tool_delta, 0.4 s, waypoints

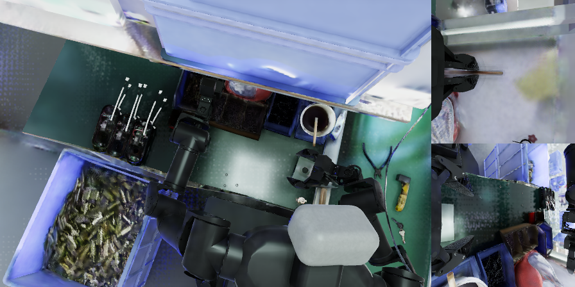R 292 1272 190, -65 71 28, 40 0 92, 92. L 27 1154 585, 27 10 96, 96 -1 -27, 8. Camera 1367, 0 98 21, 100 0 0

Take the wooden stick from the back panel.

R500500500 L582499439488493504492
